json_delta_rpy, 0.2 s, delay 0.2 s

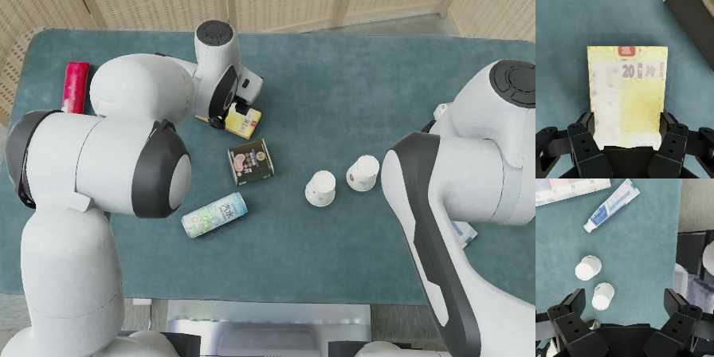R 329 -257 327, 0 1 -100, -100 1 0, 85. L 597 118 18, 0 0 -100, -92 38 0, 64. Camera 51 -1 1100, 33 1 -94, 5 -100 1

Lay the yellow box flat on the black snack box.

{"left": {"position": {"x": -15.6, "y": -8.2, "z": 34.8}, "rotation": {"roll": 0.2, "pitch": -0.2, "yaw": 1.9}, "grip": 0.28}}
